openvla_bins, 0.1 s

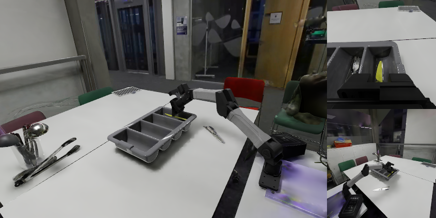R 74 42 1256, -60 43 67, 59 -31 74, 10. Camera 646, -5 -91 -41

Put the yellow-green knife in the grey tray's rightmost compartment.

128 133 130 127 128 128 0
